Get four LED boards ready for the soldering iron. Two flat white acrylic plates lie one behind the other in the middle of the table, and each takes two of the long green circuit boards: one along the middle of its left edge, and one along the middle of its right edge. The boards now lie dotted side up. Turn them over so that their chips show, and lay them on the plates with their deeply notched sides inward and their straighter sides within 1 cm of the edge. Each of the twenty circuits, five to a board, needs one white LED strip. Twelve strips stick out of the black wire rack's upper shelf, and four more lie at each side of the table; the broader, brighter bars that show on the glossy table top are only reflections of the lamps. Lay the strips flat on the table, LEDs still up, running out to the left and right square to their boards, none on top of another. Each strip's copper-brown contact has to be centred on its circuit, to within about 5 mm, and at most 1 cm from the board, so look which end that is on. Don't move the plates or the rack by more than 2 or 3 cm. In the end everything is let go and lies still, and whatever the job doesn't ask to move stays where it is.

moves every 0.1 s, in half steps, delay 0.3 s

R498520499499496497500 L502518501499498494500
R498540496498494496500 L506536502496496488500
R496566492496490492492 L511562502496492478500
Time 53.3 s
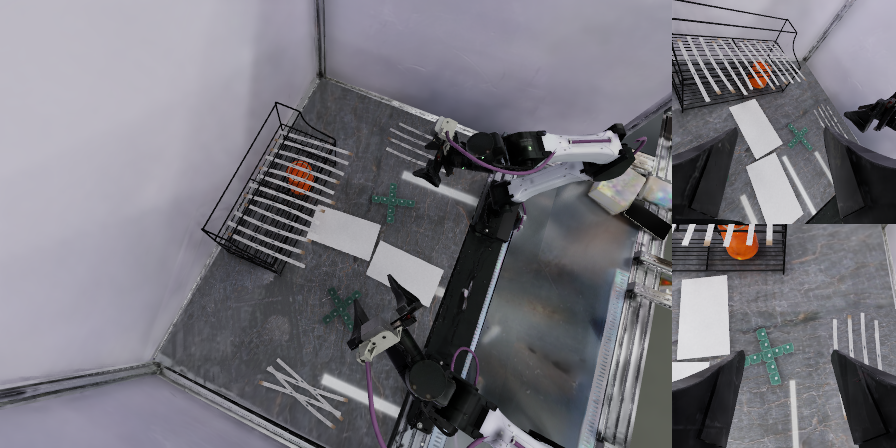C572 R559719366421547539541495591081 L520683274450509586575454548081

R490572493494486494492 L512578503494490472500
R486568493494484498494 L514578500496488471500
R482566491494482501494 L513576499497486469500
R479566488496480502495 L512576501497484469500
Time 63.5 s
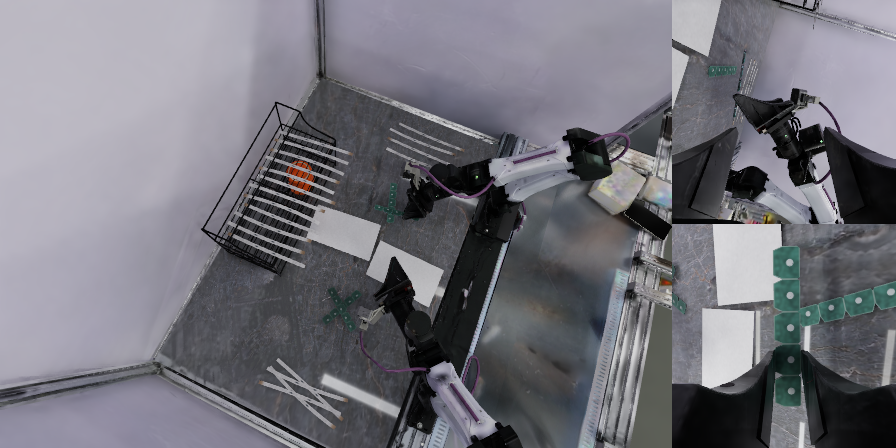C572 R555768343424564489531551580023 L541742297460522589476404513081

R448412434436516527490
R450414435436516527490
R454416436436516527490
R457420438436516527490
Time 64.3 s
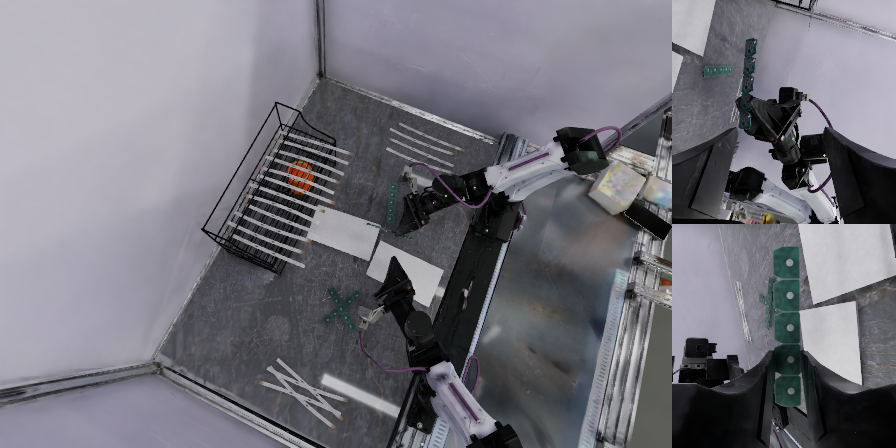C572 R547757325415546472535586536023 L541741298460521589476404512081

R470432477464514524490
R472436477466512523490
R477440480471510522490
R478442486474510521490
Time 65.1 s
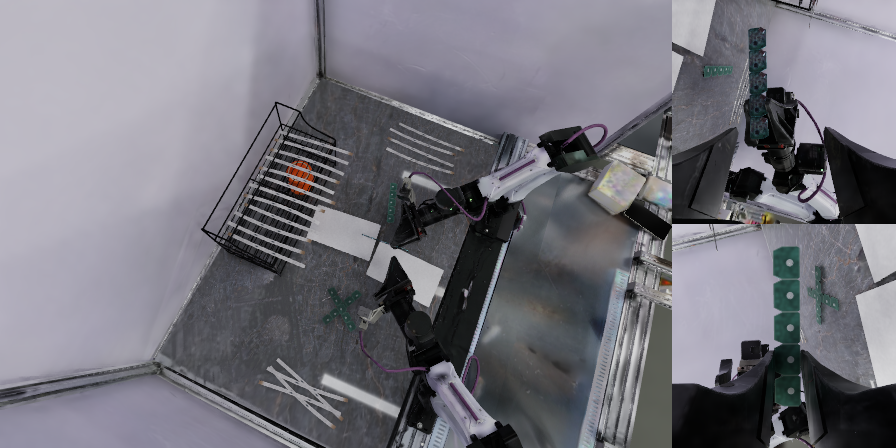C572 R542750315410532470533594503023 L541741298460521589476404512081

R486452493485506519490
R487454498491504518490
R488456499493504517490
R491458499495502518490
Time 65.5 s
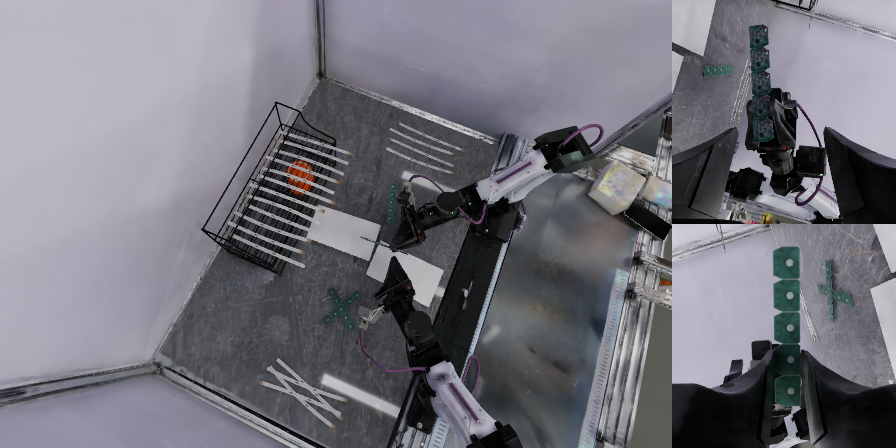C572 R541749313409529470532594495023 L541741298460521589476404512081

R491458499495502518490
R492462497496500517490
R495472497497500512490
R497482498497500508490
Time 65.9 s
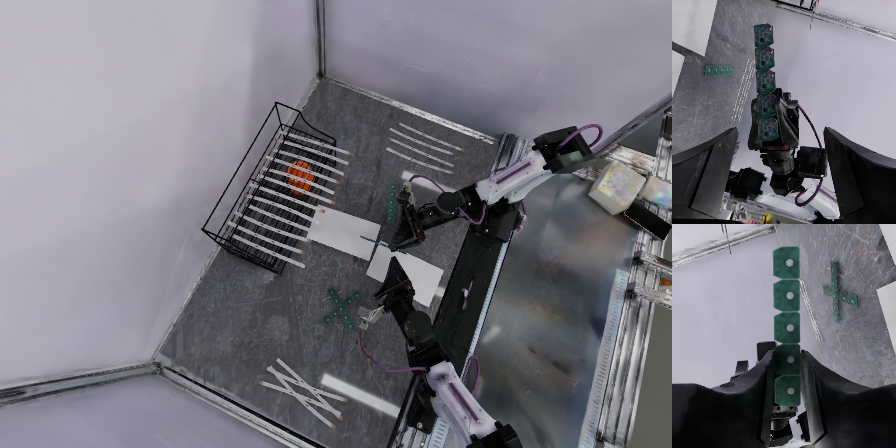C572 R540748313408527471531595492023 L541742298460521589476404512081

R498490499
R500496500
hold
hold
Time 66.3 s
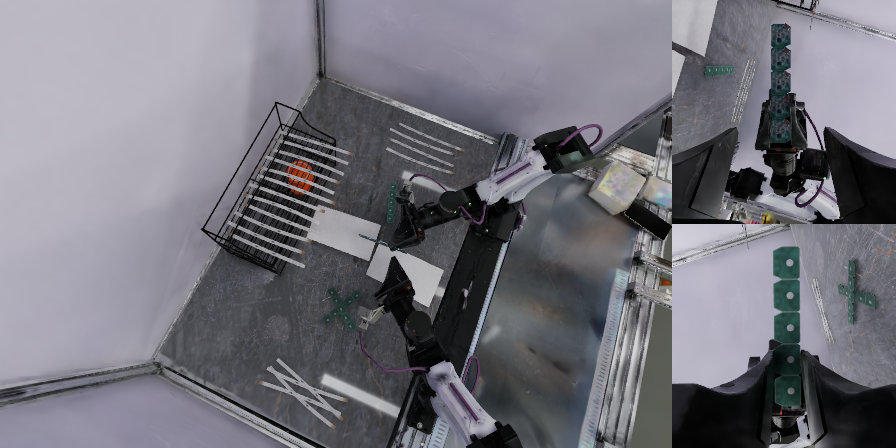C572 R540744313407521471525596490023 L541742298460521589476404512081

hold
L503496507
L505496511502502501500
L511494519503504502500
L514488529504506505500
L512478525508504506500
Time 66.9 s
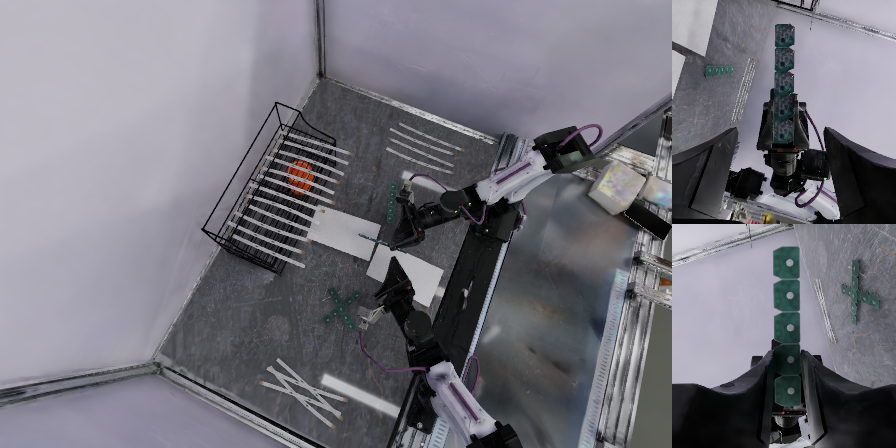C572 R539743313407520471524597490023 L541742298460522589476404513081

L509468526512502508500
L504468522512500508500
L503470521510500507500
L503472521510500507500
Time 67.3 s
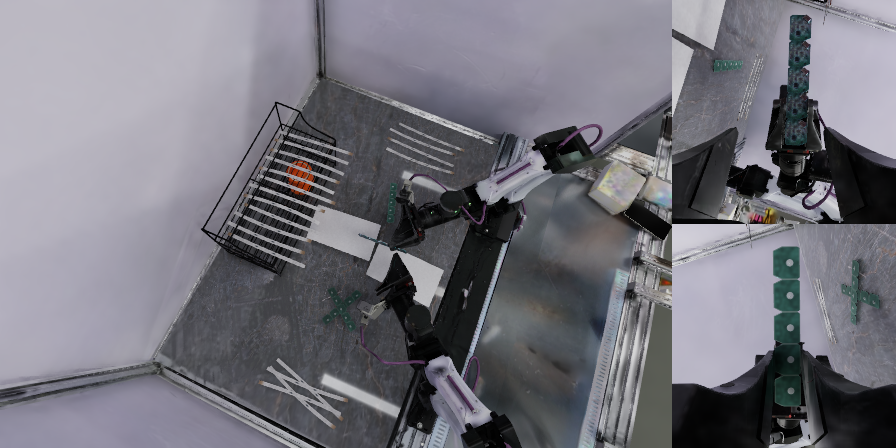C572 R539743313407520471524597490023 L543745300463525590475404516081

L502472518510498507500
L506474521508498506500
L506474521508498506500
L501474517509498504500
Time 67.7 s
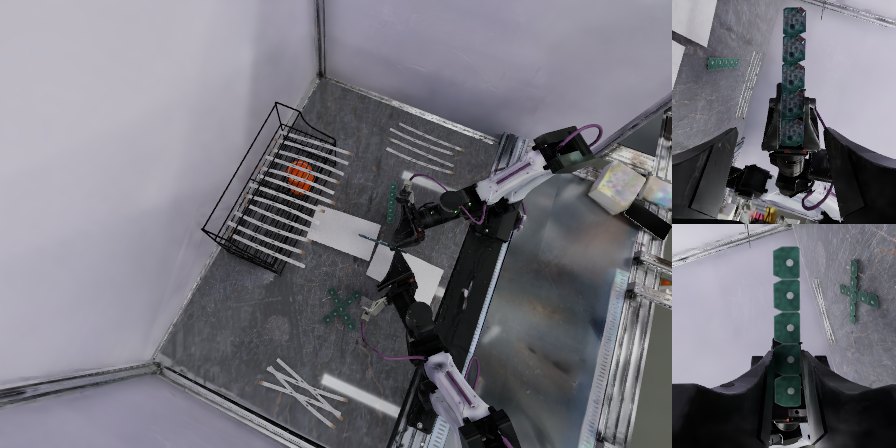C572 R540744313407521471524596490023 L544744303464523590477404515081

L500476514509498504500
L498478511509496504500
L497476508509498504500
L497474508509498504500
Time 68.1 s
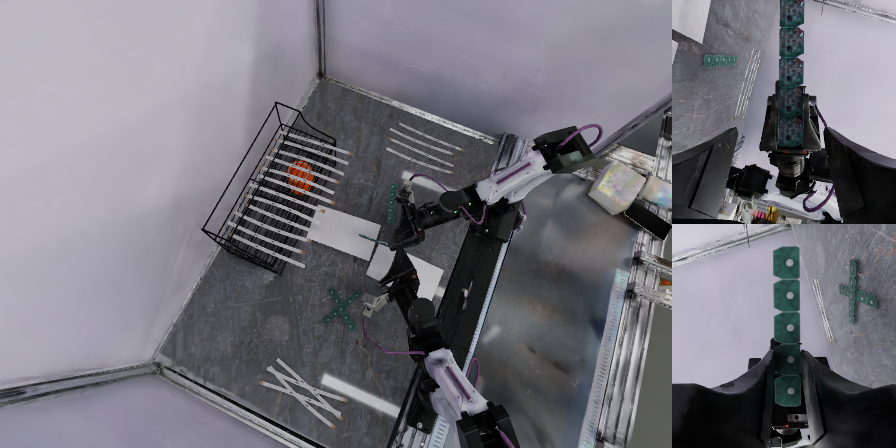C572 R540744313407521471525596490023 L545744305464523591477404516081

L496474507509498504500
L496476507508498503500
L497478505508498503500
L498486503
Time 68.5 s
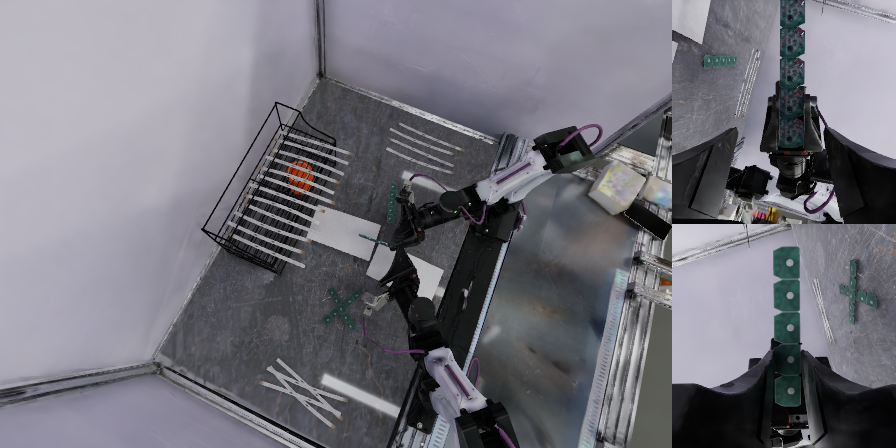C572 R540744313407521471525596490023 L545744305464523591478404515081

L500494500
hold
hold
hold
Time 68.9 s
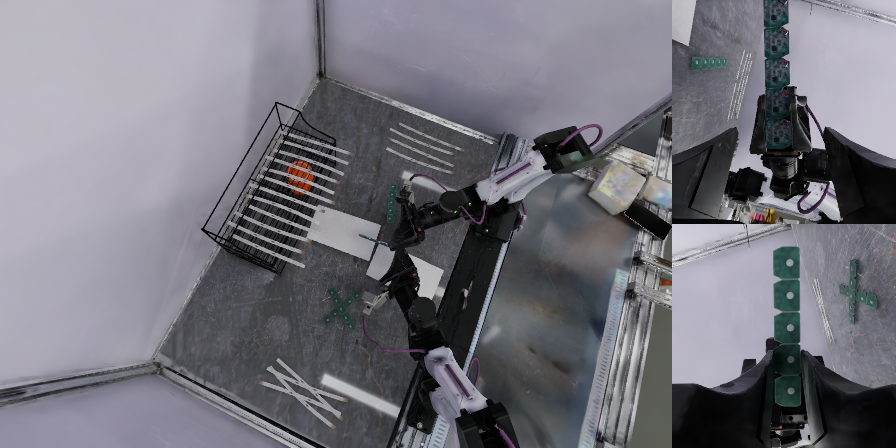C572 R540744313407521471525596490023 L545741306463519591479403511081

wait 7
L500502500498500499460
L501502498498500499460
L501504498498500499460
L500502500498500499460
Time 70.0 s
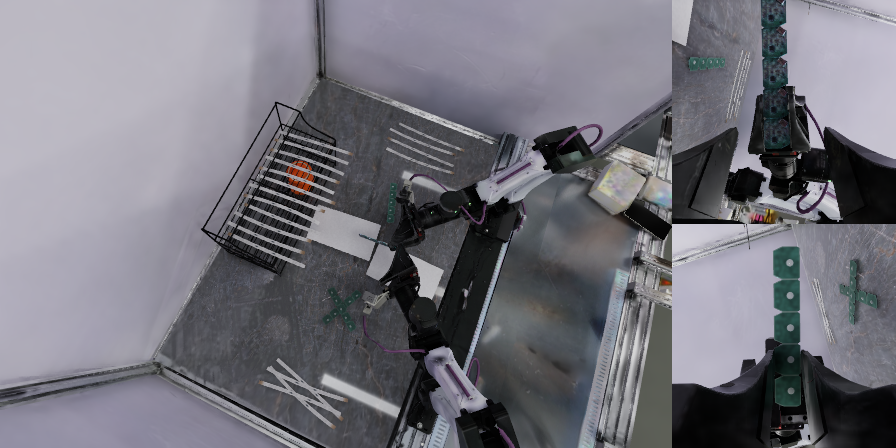C572 R540744313407521471525596490023 L545741306463518591479403511076

L500502500498500499461
L500498500500500500477
L500500500500500500477
L500498500500500500477
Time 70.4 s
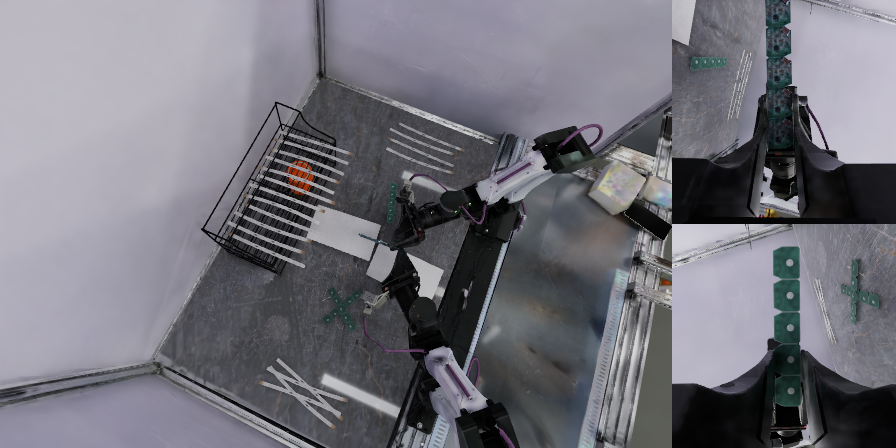C572 R540743313407520471524596490023 L545741306463519591479403512023

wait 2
R500502500501500498528
R500502500501500498528
R500502500501500498526
hold
L499496502
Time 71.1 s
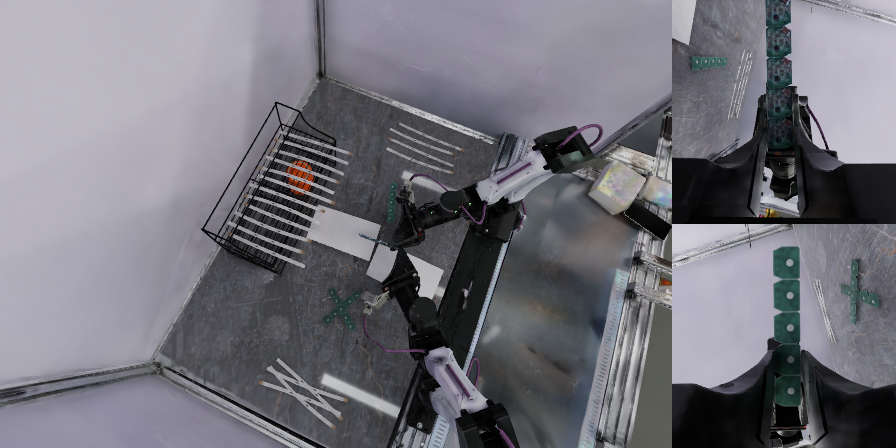C572 R540744313407521471525596490035 L545741306463519591479403512023

R498496499 L499496502
R498496499 L499496502
R502496508 L498496499
R506496516 L496496495
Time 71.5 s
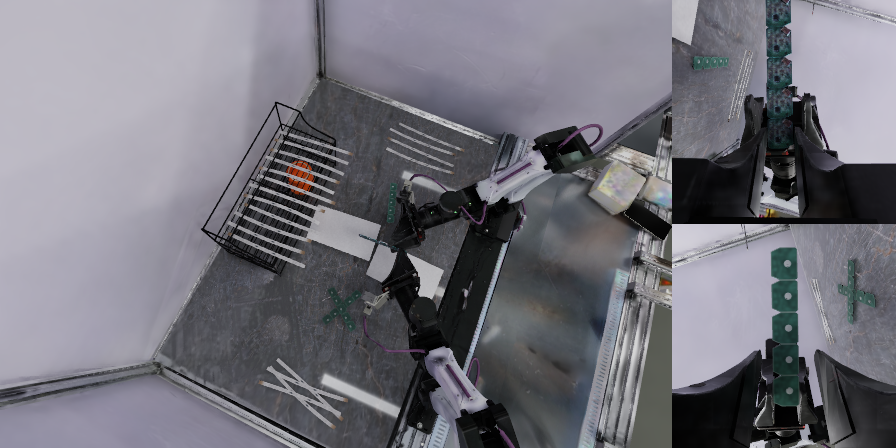C572 R540744313407522471526596490050 L545741306463520591478403512023

R512498532502498504505 L494496491
R518504546505496503505 L493498486499500502490
R517516550513488506505 L498510482491502506490
R517518540518480512500 L500524478483502511490
R514524526527468518500 L510542478469506518490
R514524519530460523500 L516558477457508524490
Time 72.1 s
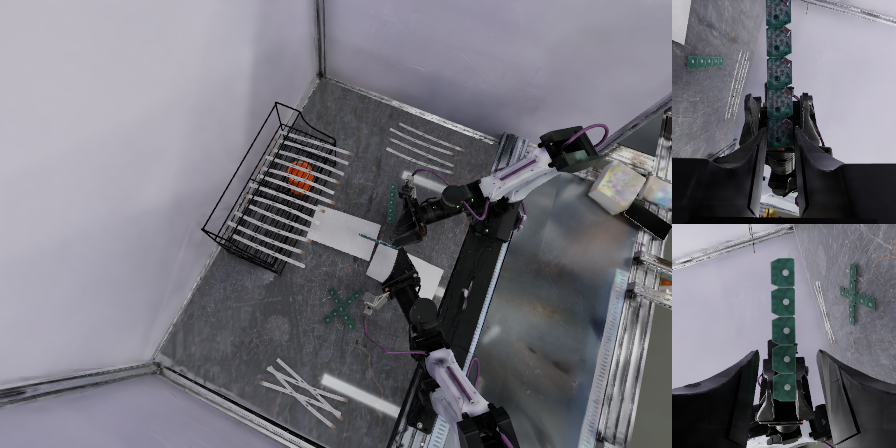C572 R541743317406520472524597490054 L545739305463518591479403510023

R513524513535456526500 L521566476449508529490
R514520512536452529500 L523566477446508534490
R516518508537450532500 L524568475442508536490
R515518510537450534500 L519572472441506538490
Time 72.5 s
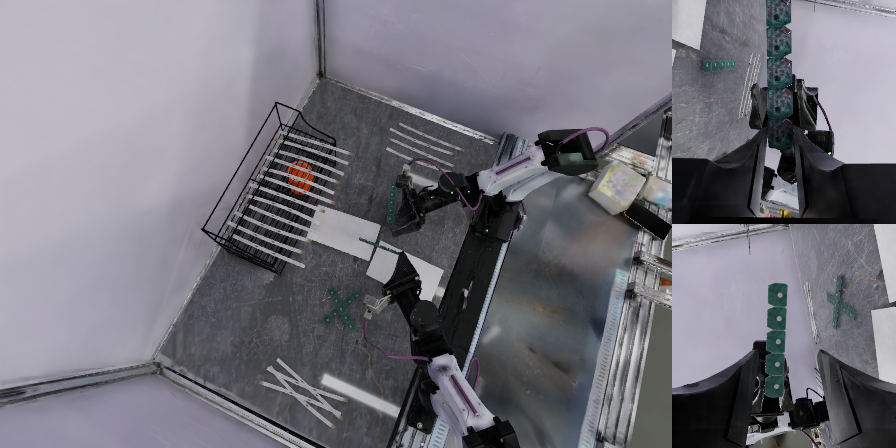C572 R542747325408519465519598502055 L546741303463523590486403519023

R514514512537450534500 L516574470438504538490
R508504513537450539500 L512574467440504539490
R504498515537450542500 L511572466440504539490
R505504518538450540500 L507572464439504541490
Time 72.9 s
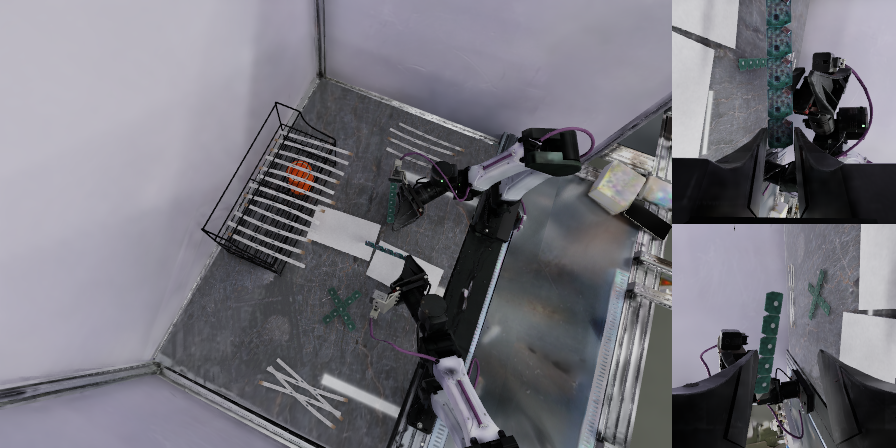C572 R544752328415518451509598520055 L551746301463537586502408540023

R509512518538452537500 L506576463437502540490
R512520522538452533500 L507576461437502540490
R514528522538452530500 L503572459439502541490
R515534524535454526500 L503570456438502543490
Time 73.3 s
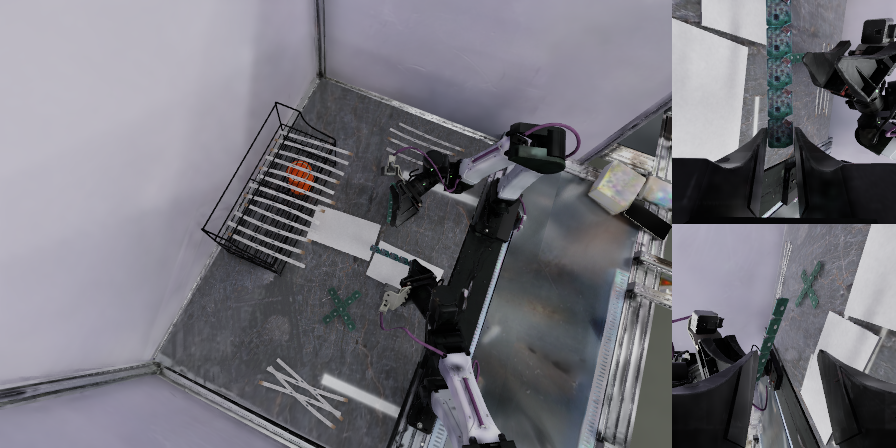C572 R544753332424514437488593535055 L555752299460549578518421559023

R518538524534454525500 L501566455439502544490
R519540525533454522500 L498564456439502544490
R521540526532454521500 L498562453439502544490
R524542526530454520500 L495560451438500545490
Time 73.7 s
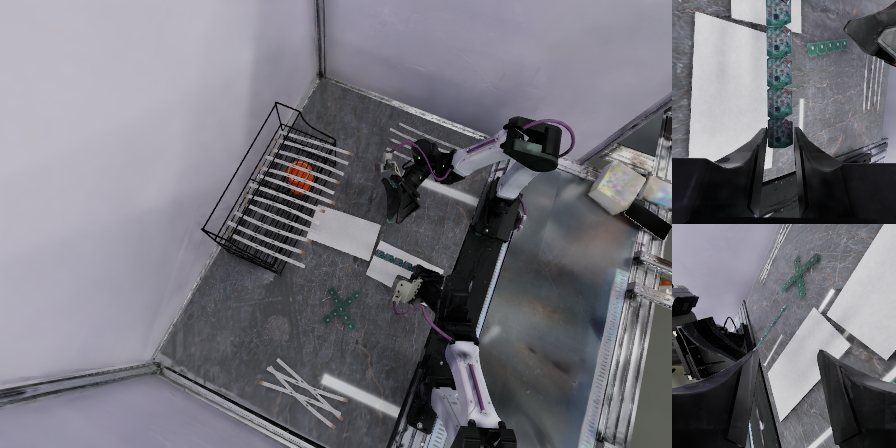C572 R543755336435516426466581548055 L560759297455559567532441574023

R530544523528454519500 L496558449440502546490
R537546520526456515500 L494556448440502546490
R543542519523456516500 L488548449448500542490
R543534519523456516500 L483536453456498538490
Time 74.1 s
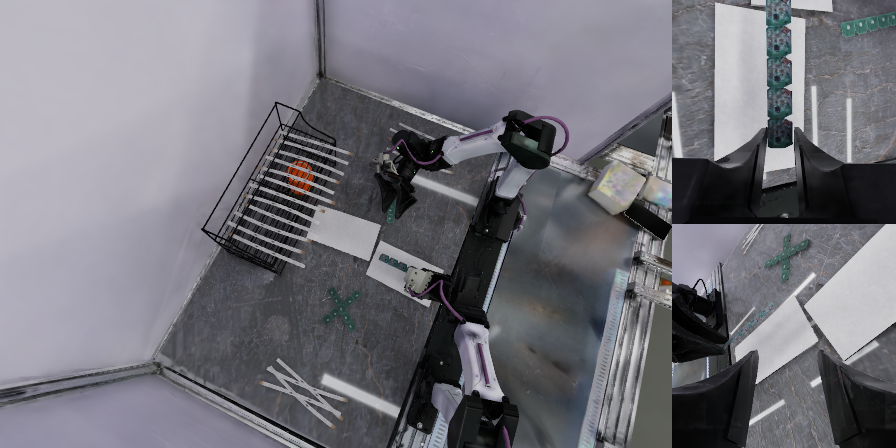C572 R542758341447524419446564555055 L564766295447566554543466583023

R542532521522458517500 L477522458469496528490
R539530521525458517500 L474512463480494523490
R537530524527460518500 L476508467486494517490
R533530527528460516500 L477506473487496516490
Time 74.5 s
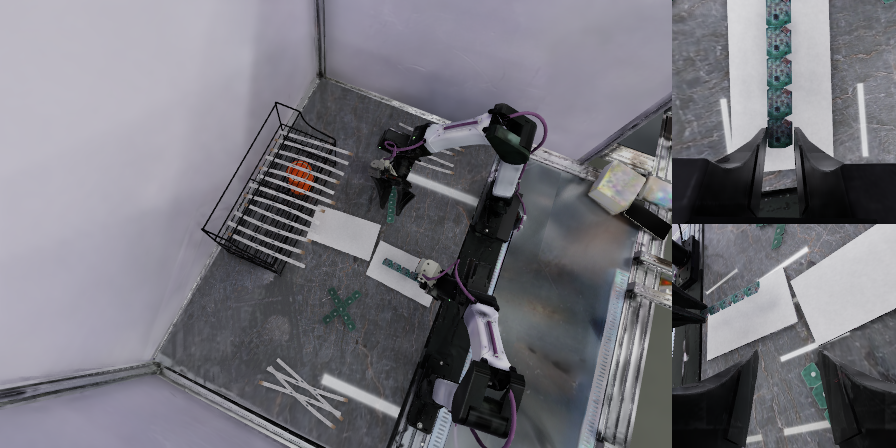C572 R543763345461533414428548551055 L566772292440568542550491586023

R530530530528462516500 L481506475488496514490
R528530533528462516500 L480506477488496514490
R525530534528464516500 L483506479492496512490
R524528533525466512500 L488506485494498508490
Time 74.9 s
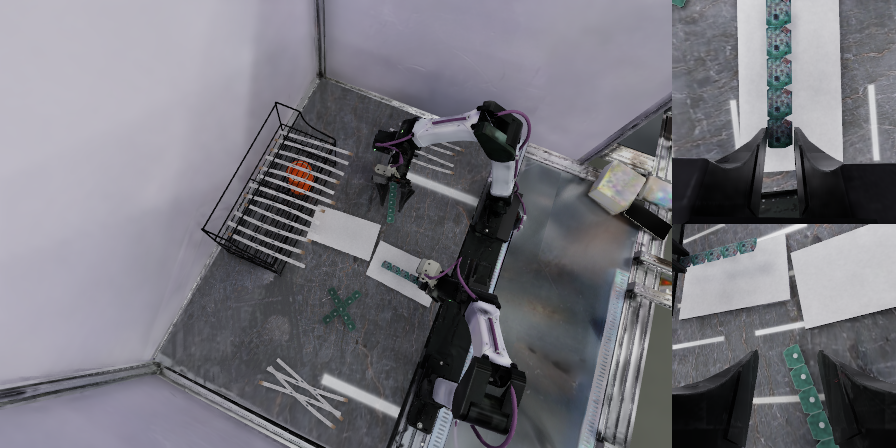C572 R545767348473543414414529542055 L566772291437567540549495587023

R522524524517474507500 L494502491
R522522522514478504500 L496504495
R521520519512480501500 L498504496
R518518519512482501500 L499506497
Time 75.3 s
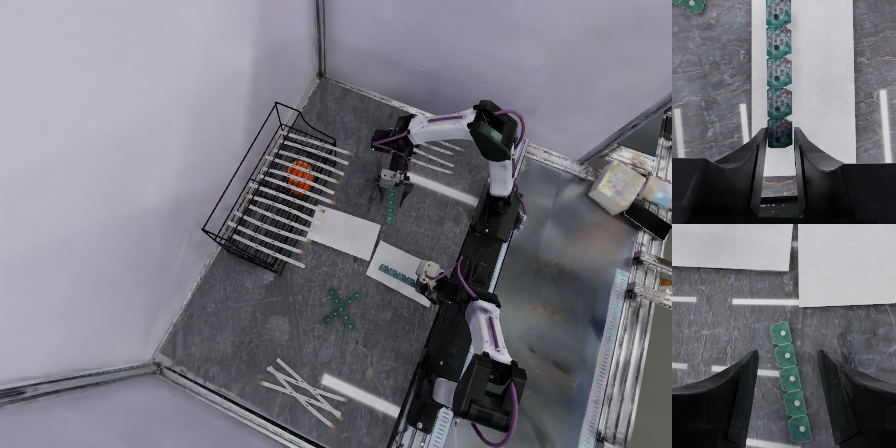C572 R546771353482555418405512529055 L564773289433565537548500588023

R517516518510484499500 L501506496
R518516517509484501500 L501506496
R519518515509484501500 L499504497
R517514511504488498500 L499504497
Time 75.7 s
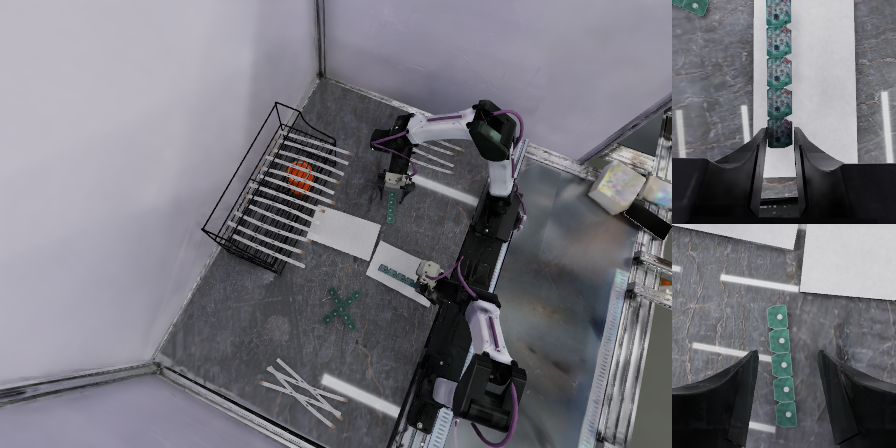C572 R547773356486562422402503519055 L563773289433564536548501588023

R516510506500494493500 L499504497
R515506503497498491500 L499504497
R514504500495500489500 L499504497
R514504497493502488500
